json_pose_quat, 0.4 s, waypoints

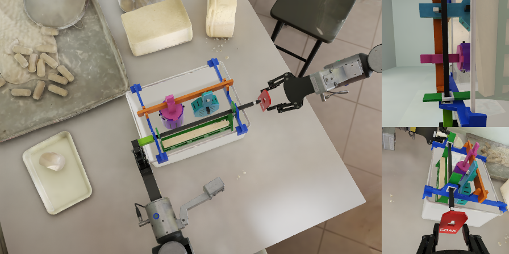R 449 -289 120, 19 84 -51, 96 -4 29, 38. L 457 49 118, 100 -1 -2, -2 -2 -100, 15. Camera 181 27 968, 30 -12 -94, -38 -93 0
{"right": {"position": [0.449, -0.289, 0.120], "rotation": [0.239, -0.574, -0.652, -0.434], "gripper": 0.038}, "left": {"position": [0.457, 0.049, 0.118], "rotation": [0.487, -0.506, 0.503, -0.503], "gripper": 0.015}}

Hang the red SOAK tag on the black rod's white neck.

{"right": {"position": [0.450, -0.275, 0.122], "rotation": [0.244, -0.576, -0.652, -0.429], "gripper": 0.033}, "left": {"rotation": [0.490, -0.504, 0.502, -0.504], "gripper": 0.000}}
